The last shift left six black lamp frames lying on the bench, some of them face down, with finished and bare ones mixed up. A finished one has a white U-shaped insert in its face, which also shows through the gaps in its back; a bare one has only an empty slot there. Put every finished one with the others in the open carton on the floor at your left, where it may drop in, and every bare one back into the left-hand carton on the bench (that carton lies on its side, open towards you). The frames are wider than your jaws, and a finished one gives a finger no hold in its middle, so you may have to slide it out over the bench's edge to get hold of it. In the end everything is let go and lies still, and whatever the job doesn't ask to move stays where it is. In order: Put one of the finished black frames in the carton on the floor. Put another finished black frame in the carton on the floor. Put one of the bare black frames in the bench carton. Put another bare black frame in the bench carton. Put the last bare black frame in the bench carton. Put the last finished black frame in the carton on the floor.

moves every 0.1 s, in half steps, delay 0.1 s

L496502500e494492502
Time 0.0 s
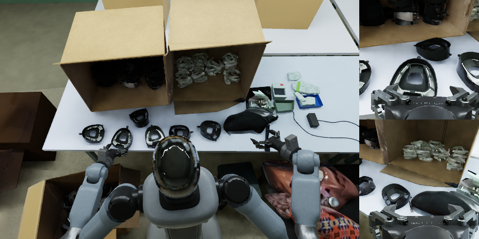C558 R595760390462558572588497548103e605736247 L400802398514559580598501481104e377753248

L486504499496500502500e475472508
L472508500492502503500e453446521
L463506508492502505500e436422536
L459508513490502507500e429404552
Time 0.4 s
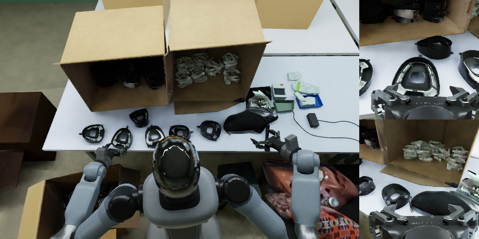C558 R595760390462558572588497548103e605736247 L397803399514562577598501481104e370744253

L465510522486504507500e427394572
L474508532486504505500e432394590
L487508541488502503500e444398603
L503512546488502501500e457410610
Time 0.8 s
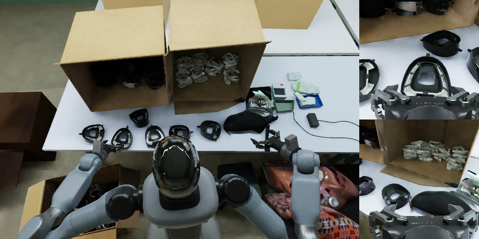C558 R595760390462558572588497548103e605736247 L393804405515569571598502478104e357724270

L515514547490502501500e471428610
L521514543492502502500e484444599
L524516532492502500500e493464578
L517512519e497480548
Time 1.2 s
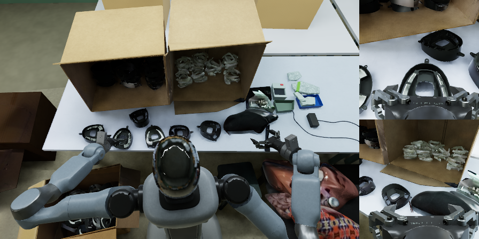C558 R595760390462558572588497548103e605736247 L398806414516574566597499477104e352712287

L503504508e499492518
hold
hold
L498498504
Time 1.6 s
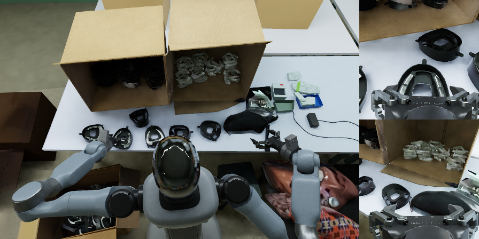C558 R595760390462558572588497548103e605736247 L398807414516574565597499477104e352710292

L498498504
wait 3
L506502528500500500484
L513504557500500500484
L514508569500502502487
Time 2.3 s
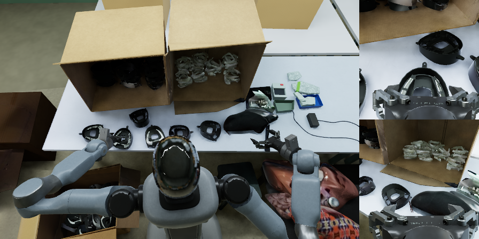C558 R595760390462558572588497548103e605736247 L400807421516574566597499477092e353708300

L510510567
L510512567
L510512569
L507532555
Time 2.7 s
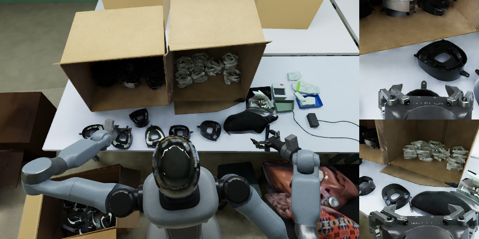C558 R595760390462558572588497548103e605736247 L403808433516574565597500476088e355704316

L505548544
L499566514
L496568498
L488548461
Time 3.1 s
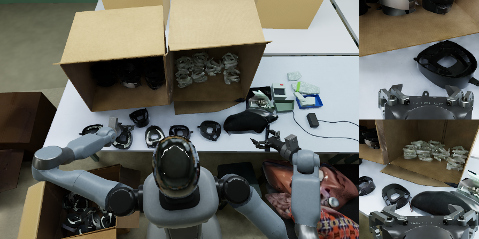C558 R595760390462558572588497548103e605736247 L404819440516573566597500476088e358705326

L486522435
L485504425
L491502425
L495502448
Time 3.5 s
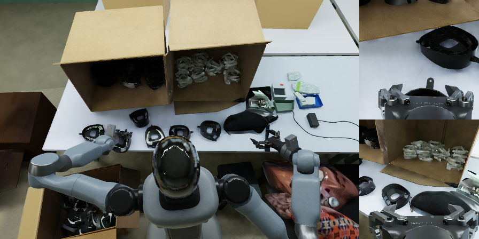C558 R595760390462558572588497548103e605736247 L400821427516574566597501476088e356707319

L500502472
L504452496500496494500
L504408504501492488500
L506406496505488478500
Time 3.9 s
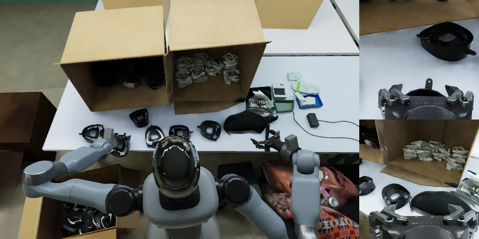C558 R595760390462558572588497548103e605736247 L399813424516574565598496480088e354708307

L508434472506484470500
L501472446502482468500
L505480444504482466500
L504488440504480466500
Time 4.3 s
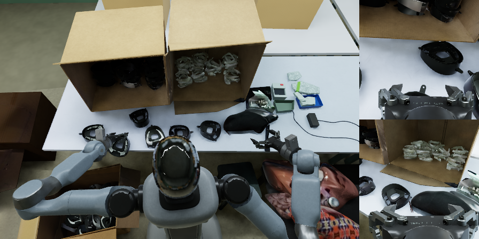C558 R595760390462558572588497548103e605736247 L399804416523567570597475492088e353712288

L502490438504480466500
L504492438502480466500
L502494438502480466500
L504492438504480466500
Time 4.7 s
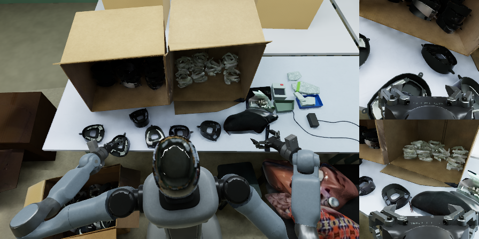C558 R595760390462558572588497548103e605736247 L398802404528559576588453505088e357719268

L502492438504480466500
L502492438502480466500
L500492440502480466500
L500496442504480466500
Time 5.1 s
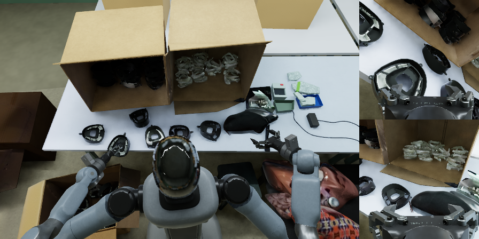C558 R595760390462558572588497548103e605736247 L397800392529550582572433515088e365724250

L499500446502480468500
L497516456502480468500
L496524468504480466500
L485546483502480466500
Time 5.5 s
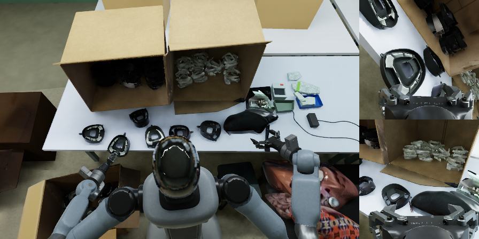C558 R595760390462558572588497548103e605736247 L397802383528541587551417522088e372727241

L482556495502480468500
L482560501502478468500
L484560503502478468500
L485548519504482472500
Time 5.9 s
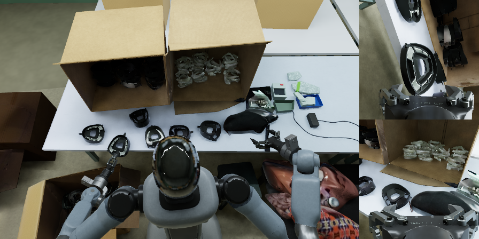C558 R595760390462558572588497548103e605736247 L394814383524533592526407527088e374735242

L488534531503486478500
L492520532503490484500
L496512526501492490500
L497506524500494492500
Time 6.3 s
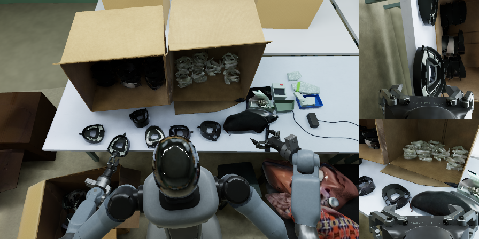C558 R595760390462558572588497548103e605736247 L392819388520529594512405527088e375744245

L499500522500496494500
L499504516500498496500
L501502514500498496500
L499502514500498494500
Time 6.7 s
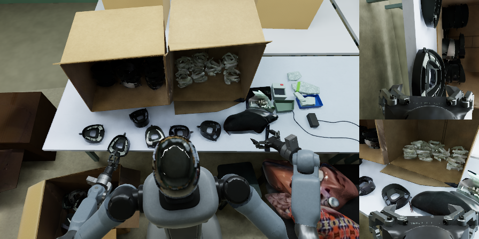C558 R595760390462558572588497548103e605736247 L392820392519528594509404527088e375748247

L501502514
L499502514500496496500
L500502508
hold
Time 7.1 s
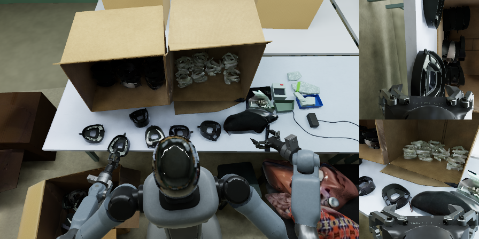C558 R595760390462558572588497548103e605736247 L392820395518528594506404527088e376750248

hold
hold
hold
L500500498500500500460
L500500498500500500460
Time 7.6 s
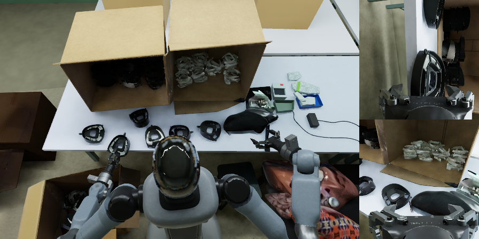C558 R595760390462558572588497548103e605736247 L392820395518527595505404527080e376751248

L500500500500500500460
L500500500500500500460
L500500500500500500460
L500500500500500500463
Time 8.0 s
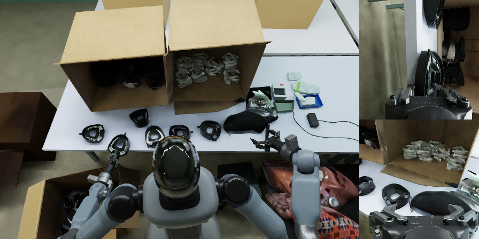C558 R595760390462558572588497548103e605736247 L392819395518526595505403526032e376751248

L500508496498500500469
L500508496498500500469
L500508496498500500469
L500490496
L500472496
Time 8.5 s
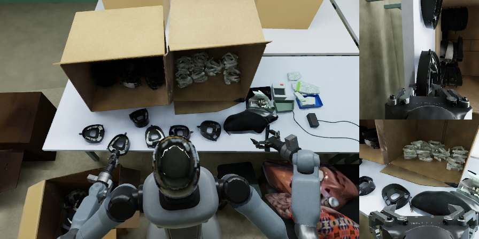C558 R595760390462558572588497548103e605736247 L392818395518527595505404526031e376749247

L495430492
L491396487502498502472
L478384475504494502474
L464390460504490500474
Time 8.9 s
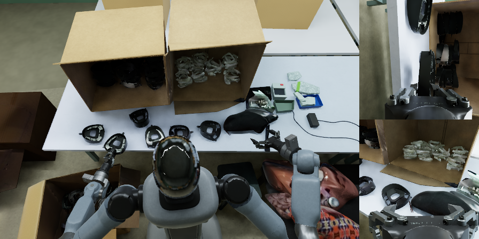C558 R595760390462558572588497548103e605736247 L388803391515528595505404528026e376741241

L476436470502494498474
L498470494
L506486504
L504488504
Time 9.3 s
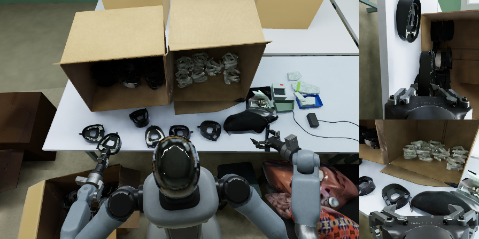C558 R595760390462558572588497548103e605736247 L384796387512529595503404528026e379735235

L504488504
L502490504
L502494502
L502496502
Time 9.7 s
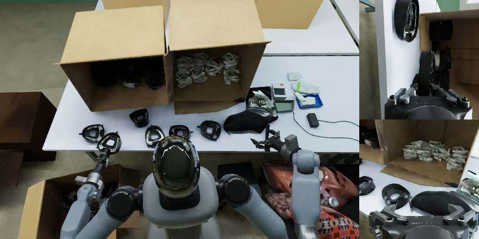C558 R595760390462558572588497548103e605736247 L384795387512528595503404527026e379735235

hold
hold
L479516485496498502490e504492492
L426552437482492501490e513470477
L358590373466484502490e527440458
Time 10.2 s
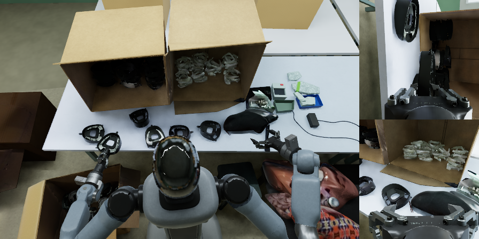C558 R595760390462558572588497548103e605736247 L380798383512531594503405531026e381730232

L311598320456478503490e535416452
L304572298454476503490e535406456
L329536311462478506490e530414468
L388510371476486505490e521440481
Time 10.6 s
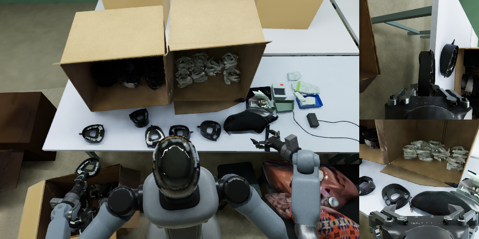C558 R595760390462558572588497548103e605736247 L345812347499557582498418557026e386717225

L450504441488494503490e508474493
L487502485
L496502496
L498502496
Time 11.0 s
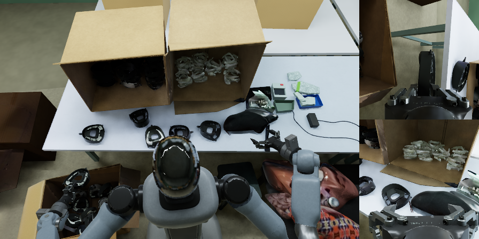C558 R595760390462558572588497548103e605736247 L339812340496561579498421561026e388712224

L498502496
L498502496
L498502496
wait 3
L498494500500500500540
L500488500500500500540
L500490500502500500540
L502496500502500498540
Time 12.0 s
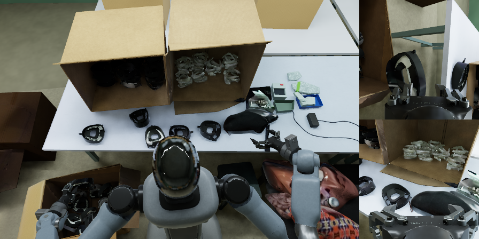C558 R595760390462558572588497548103e605736247 L339811340495561579498421561055e388711223

L502500500500500498526
L500500502500500500515
hold
hold
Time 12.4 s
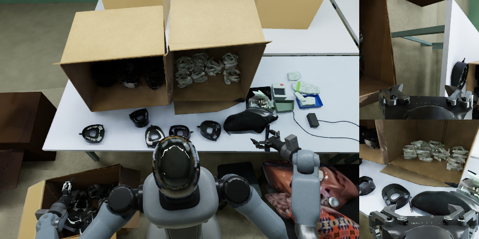C558 R595760390462558572588497548103e605736247 L339811340496561579498421561087e388711223

hold
L500500508498504502500e492500505
L501506524492512505500e475500520
L499514546485524513500e449500541
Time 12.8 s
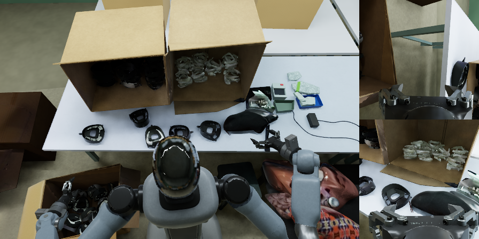C558 R595760390462558572588497548103e605736247 L339811342497563577501423563087e385711227

L496518566479536519500e428500564
L493520584472544524500e415500585
L486516601470548532500e409502605
L485510619472550538500e410502623
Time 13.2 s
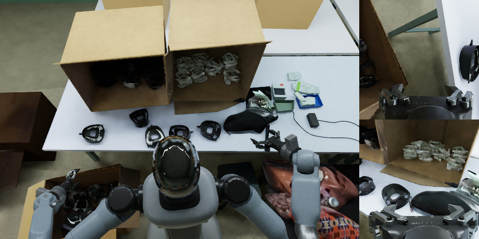C558 R595760390462558572588497548103e605736247 L339815359507577563534439571087e370711243

L485500637473550542500e417502639
L489490652477548547500e431504650
L496476664483546547500e444506655
L508468663485540545500e463506652
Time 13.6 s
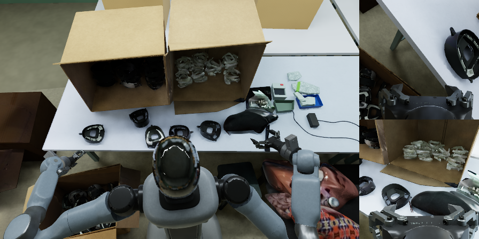C558 R595760390462558572588497548103e605736247 L337814386500587549570465562087e357712267

L516460659491534544500e477508645
L529460646496530538500e490510628
L529460622498524532500e499506606
L524462596501516524500e503504580
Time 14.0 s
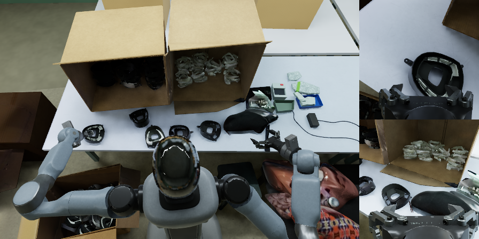C558 R595760390462558572588497548103e605736247 L343805420484587546591495542087e352714296

L515476555501508512500e503502546
L503492520e501502518
L494500502
hold
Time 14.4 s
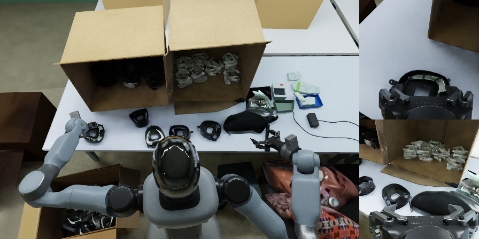C558 R595760390462558572588497548103e605736247 L345802427481586547592499538087e353714304

hold
hold
L488510525
L477518551
L470522562
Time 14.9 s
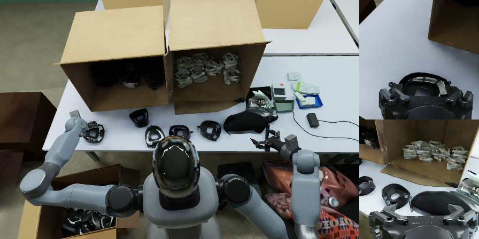C558 R595760390462558572588497548103e605736247 L344803433482586548593499538087e354714309

L462526558
L465532554e520488573
L467536552e523486574
L470542538
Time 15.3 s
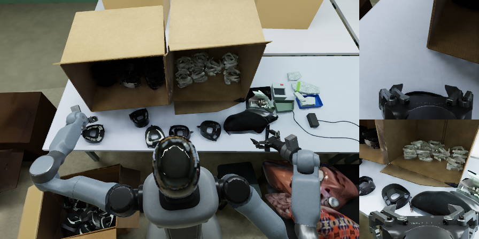C558 R595760390462558572588497548103e605736247 L339810444482587547593499538087e357715322

L478556525
L493564488
L504554470e500496502
L517528451e490482473
